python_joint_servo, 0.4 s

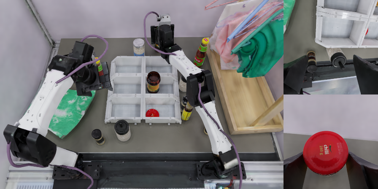R joints 22 157 139 1 17 3, 698 -75 111, 95 7 -29, 8 -100 2, 67. L joints -17 82 85 -69 4 -27, 277 194 226, 36 -18 -92, 13 -96 24, 86. Camera -166 7 969, 49 2 -87, 0 -100 -2
right.servo_j([0.387, 2.736, 2.433, 0.015, 0.299, 0.050])
right.gripper.move(0.067)
left.servo_j([-0.300, 1.428, 1.476, -1.203, 0.062, -0.476])
left.gripper.move(0.086)

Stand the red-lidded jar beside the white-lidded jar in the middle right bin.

right.servo_j([0.387, 2.739, 2.381, 0.091, 0.324, 0.059])
right.gripper.move(0.087)
